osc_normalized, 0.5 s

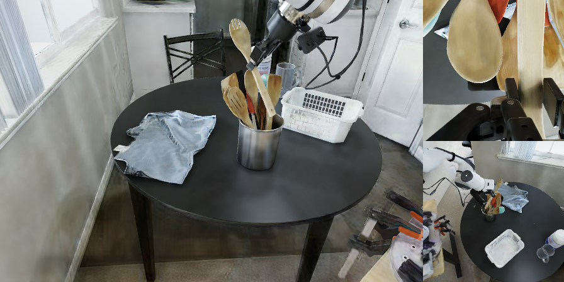R 644 58 329, 50 17 -85, -32 95 0, 25. Camera 70 654 607, 65 -51 -56, -60 -80 2

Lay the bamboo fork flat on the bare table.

[-0.350, -0.074, -0.026, -0.189, 0.128, 0.259, 0.99]
